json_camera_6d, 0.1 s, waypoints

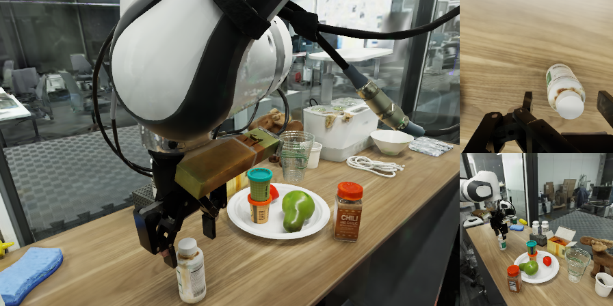R -56 138 438, 5 92 40, -66 33 -68, 68. Camera 376, -4 -93 -37
{"arm": {"position": [-0.056, 0.138, 0.438], "rotation": [0.753, 0.225, -0.618, -0.656, 0.332, -0.678], "gripper": 0.068}}

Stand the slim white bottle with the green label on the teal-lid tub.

{"arm": {"position": [-0.060, 0.156, 0.443], "rotation": [0.764, 0.214, -0.608, -0.644, 0.308, -0.701], "gripper": 0.068}}
